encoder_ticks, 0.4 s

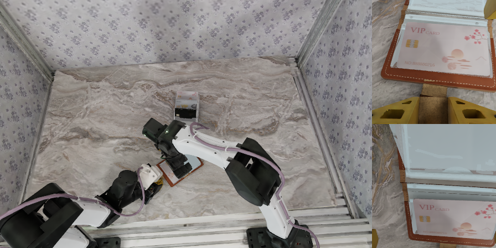R joints 50 122 94 -56 0 108, 273 25 51, 6 7 -100, -83 -54 -9, 92. L joints -42 91 9 44 8 5, 219 85 14, 50 -61 -61, -77 -64 0, 20. Camera -40 -20 913, 47 -1 -88, -6 -100 -2
2621,3435,3116,1408,2052,3273,92,1566,3080,2153,2549,2137,2104,20

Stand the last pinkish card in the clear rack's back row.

2624,3468,3136,1350,2047,3278,93,1566,3080,2153,2549,2137,2104,17
